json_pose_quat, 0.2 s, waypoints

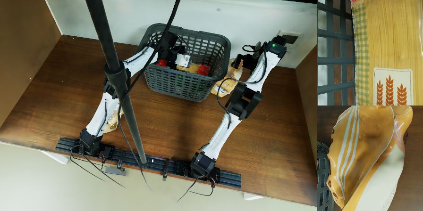R 516 -401 193, 46 25 -85, 0 -96 -29, 118. L 543 -92 149, 42 -56 -72, -83 9 -55, 100. Camera -222 -116 963, 49 10 -86, 20 -98 0
{"right": {"position": [0.516, -0.401, 0.193], "rotation": [0.140, -0.962, 0.035, -0.234], "gripper": 0.118}, "left": {"position": [0.543, -0.092, 0.149], "rotation": [0.003, 0.558, -0.739, 0.376], "gripper": 0.100}}

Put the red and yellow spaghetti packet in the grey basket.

{"right": {"position": [0.521, -0.398, 0.183], "rotation": [0.143, -0.963, 0.037, -0.226], "gripper": 0.119}, "left": {"position": [0.541, -0.086, 0.140], "rotation": [0.008, 0.564, -0.744, 0.358]}}
